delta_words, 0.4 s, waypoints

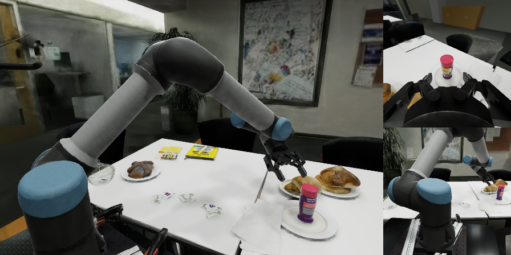R 346 389 688, 23 57 -79, -96 -1 -29, 85. Camera 512, -1 28 96, 100 2 0

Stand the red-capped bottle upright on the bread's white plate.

R up 5 away 1 tipaway 0 open 1
